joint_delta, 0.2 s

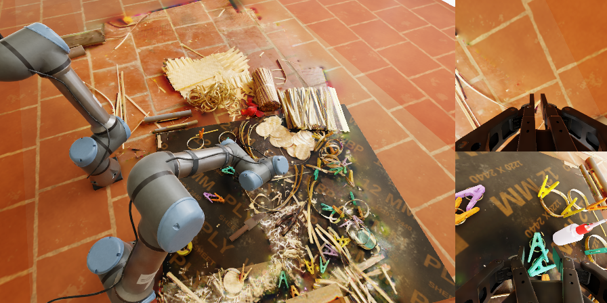R joints -77 -125 -93 -71 128 -154, 558 -58 41, -39 54 -74, 43 82 38, 48. L joints 30 -105 -80 -85 90 -121, -183 812 278, 0 0 -100, -86 50 0, 12. Camera 311 -507 1051, 23 47 -85, 89 -45 0

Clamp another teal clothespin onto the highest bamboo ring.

R501480522477502486499 L500500500500500500499
